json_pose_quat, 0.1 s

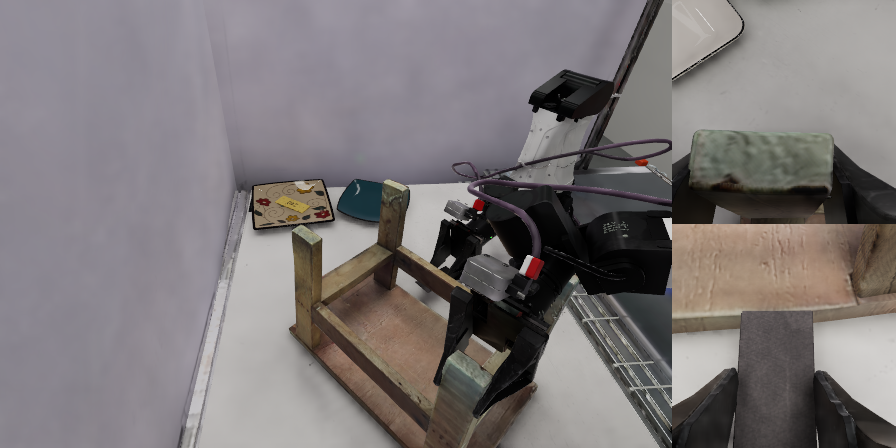R 337 -102 52, 83 52 -22, 53 -85 -1, 37. L 432 247 229, 73 61 -32, 63 -78 -2, 48. Camera 583 472 644, -5 -79 -61, -100 6 0
{"right": {"position": [0.337, -0.102, 0.052], "rotation": [0.175, -0.751, -0.212, -0.600], "gripper": 0.037}, "left": {"position": [0.432, 0.247, 0.229], "rotation": [0.205, -0.767, -0.265, -0.548], "gripper": 0.048}}

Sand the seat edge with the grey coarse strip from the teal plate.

{"right": {"position": [0.377, -0.086, 0.061], "rotation": [0.160, -0.761, -0.193, -0.599], "gripper": 0.000}, "left": {"position": [0.431, 0.247, 0.230], "gripper": 0.005}}
